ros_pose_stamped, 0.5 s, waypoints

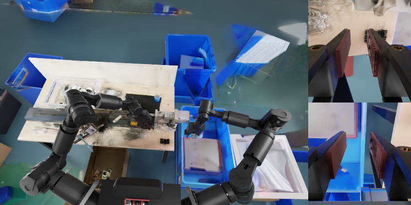R 395 -289 134, 11 0 -99, 0 100 0, 32. L 426 -11 156, 0 -33 -94, 5 -94 33, 22. Camera -89 -45 1320, 53 2 -85, 6 -100 2
right_pose: {position: {x: 0.3952, y: -0.2890, z: 0.1336}, orientation: {x: -0.001, y: 0.999, z: 0.002, w: 0.053}}
right_gripper: {position: 0.0316}
left_pose: {position: {x: 0.4261, y: -0.0111, z: 0.1561}, orientation: {x: 0.986, y: 0.023, z: -0.002, w: 0.167}}
left_gripper: {position: 0.0220}

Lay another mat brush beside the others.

right_pose: {position: {x: 0.3953, y: -0.2893, z: 0.1335}, orientation: {x: -0.001, y: 0.999, z: 0.001, w: 0.053}}
left_pose: {position: {x: 0.5188, y: 0.0683, z: 0.2165}, orientation: {x: 0.971, y: 0.199, z: 0.005, w: 0.129}}
left_gripper: {position: 0.0388}
